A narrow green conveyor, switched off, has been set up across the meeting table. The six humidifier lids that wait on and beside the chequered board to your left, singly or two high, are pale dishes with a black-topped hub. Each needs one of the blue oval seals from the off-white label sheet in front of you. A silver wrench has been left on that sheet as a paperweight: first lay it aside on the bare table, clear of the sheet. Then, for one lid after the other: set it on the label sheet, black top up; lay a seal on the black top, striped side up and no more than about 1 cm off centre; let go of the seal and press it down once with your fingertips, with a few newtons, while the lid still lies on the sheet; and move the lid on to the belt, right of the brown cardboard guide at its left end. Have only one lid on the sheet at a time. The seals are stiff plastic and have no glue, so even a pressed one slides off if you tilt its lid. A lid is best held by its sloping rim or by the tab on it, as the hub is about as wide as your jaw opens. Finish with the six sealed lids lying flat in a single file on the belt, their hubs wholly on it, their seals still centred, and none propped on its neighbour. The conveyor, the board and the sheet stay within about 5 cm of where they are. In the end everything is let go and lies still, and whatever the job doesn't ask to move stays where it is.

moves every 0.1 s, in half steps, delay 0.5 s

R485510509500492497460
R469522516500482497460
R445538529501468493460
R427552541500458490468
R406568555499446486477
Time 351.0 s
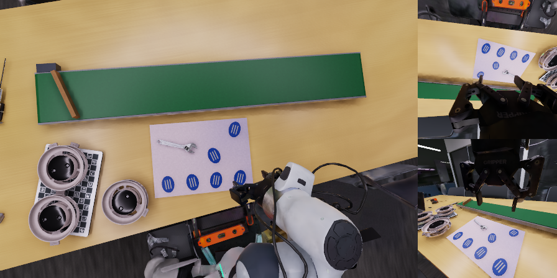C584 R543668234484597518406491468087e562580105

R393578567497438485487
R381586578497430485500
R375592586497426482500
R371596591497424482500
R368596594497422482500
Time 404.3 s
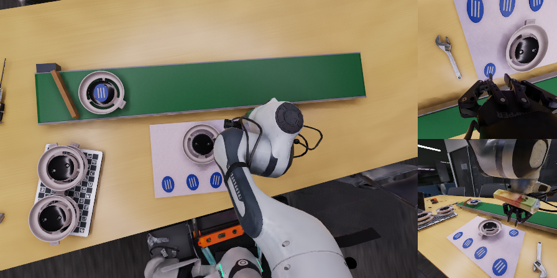C584 R542708274489599503402489514040e546578172

R511496506
R512496505
R512496502
R512498502
R508498499
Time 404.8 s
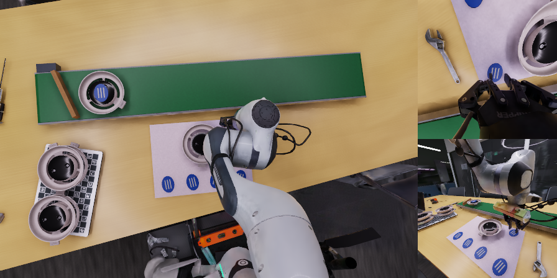C584 R543719276498600502401498517040e540583181

R507498498
R504498498
hold
hold
hold
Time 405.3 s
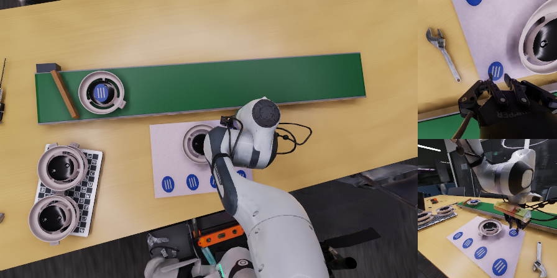C584 R544719277499600503402499518040e540583181

hold
R497504495499508502522
R494508492497518503522
R492510491497518503520
R495516488496512502511
R496520486496508502500
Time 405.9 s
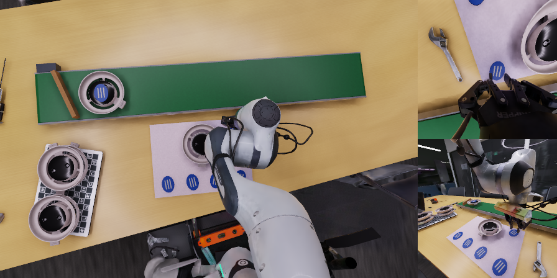C584 R545719277500600502402499518040e541583181

R496520486496504502500
R496522486
R497524487494502501500
R496522489
R496524489
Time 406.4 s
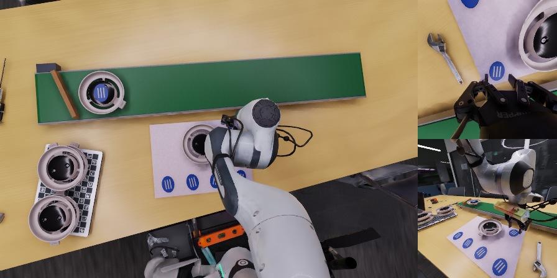C584 R545719277500600502403499525061e541583181

R496526489494502501500
R495522491
R496524489
R496526489494502501500
R496526489
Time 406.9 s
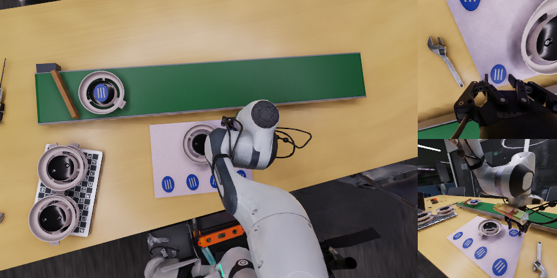C584 R546721275500600501403500526061e540583182

R499530486493502499500
R500536484493502499500
R500536484493500499500
R500500500500500500500
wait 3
R500502500500500500460
R500502500500500500460
R501502498500500500460
R503506497498500499460
R504508495498500499460
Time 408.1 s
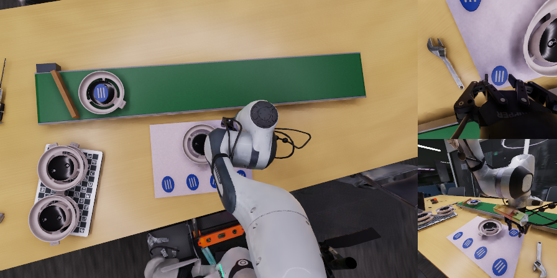C584 R546723275501600500403501526062e540584182

R504508495498500499460
R504486495498500499460
R504464495
R495430493498496499490
R480398489499492502490
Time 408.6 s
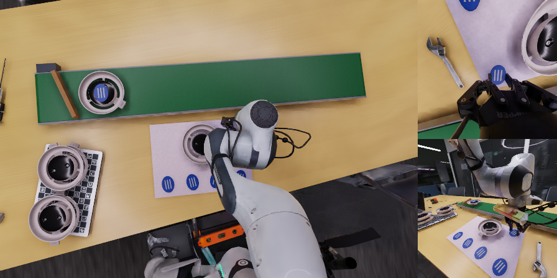C584 R545722275501600500403501526044e540584182

R432394470499486504490
R392404452498484506490
R366434433498482506490
R356462423496480505490
R371482424497482503490
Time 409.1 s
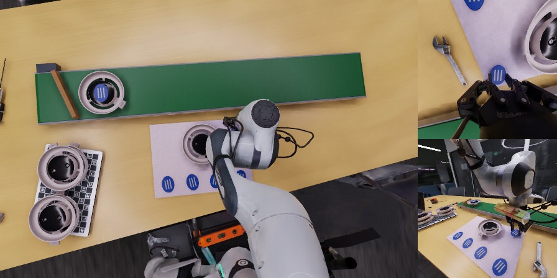C584 R547719275503600501403503525044e540583180

R387490433496484502490
R415500448497488503490
R437508461499490502490
R461512475500492503490
R476516488
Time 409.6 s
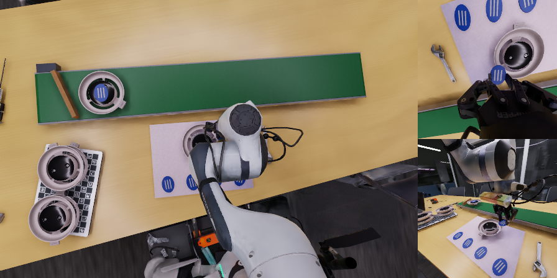C584 R526708268501600501401501513044e542577170

R485516496
R489516501
R487510503
R485502503
R485498503
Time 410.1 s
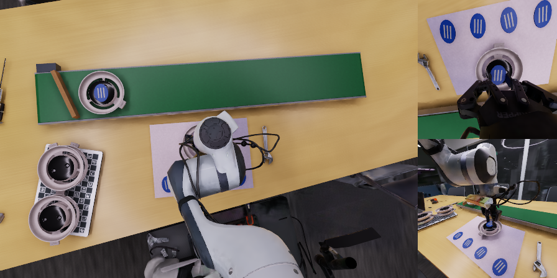C584 R515710260501600499400501507044e540577168

R483494502
R483494502
R483494502
R486494501
R492494501
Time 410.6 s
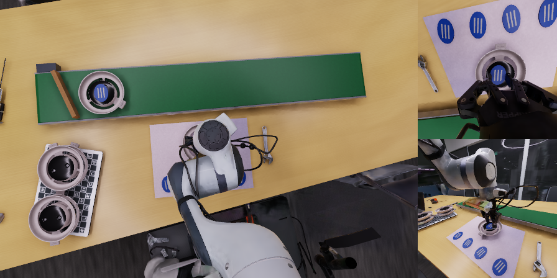C584 R515713260502600499400502507044e539577169

R496494502
R500496500
R502496501
R502496501
R500496500
hold
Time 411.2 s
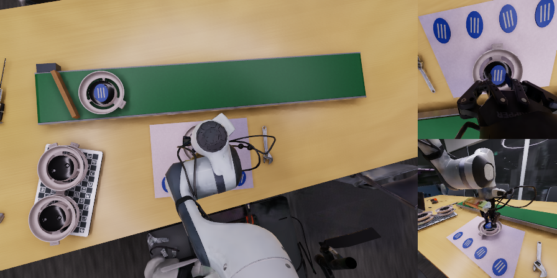C584 R513713260500600500400500507044e539577169

hold
hold
hold
hold
R501500498498500499526
